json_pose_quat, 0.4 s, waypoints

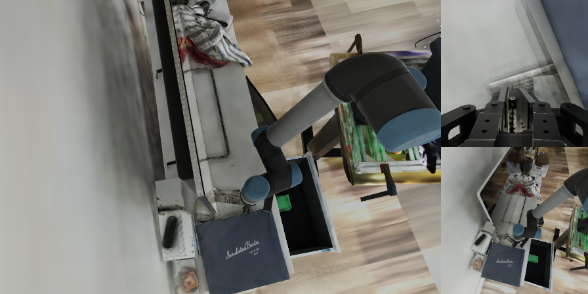R 505 339 511, 1 0 -100, 23 97 0, 10. Camera 621 479 1615, -1 -32 -95, -100 1 1
{"arm": {"position": [0.505, 0.339, 0.511], "rotation": [0.003, 0.117, 0.993, 0.001], "gripper": 0.010}}

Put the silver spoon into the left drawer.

{"arm": {"position": [0.485, 0.336, 0.534], "rotation": [0.001, 0.123, 0.992, 0.000], "gripper": 0.000}}
